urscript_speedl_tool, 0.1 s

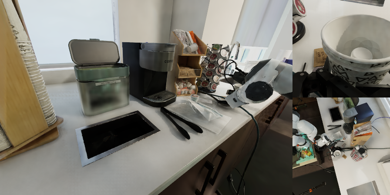R 571 258 636, 52 36 77, 83 0 -56, 88. Camera 321, 2 42 91, 100 -4 0

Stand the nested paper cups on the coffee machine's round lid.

speedl(in_tool([0.003, -0.001, -0.001, 0.00, 0.00, 0.00]), a=5)
rq_move(0)
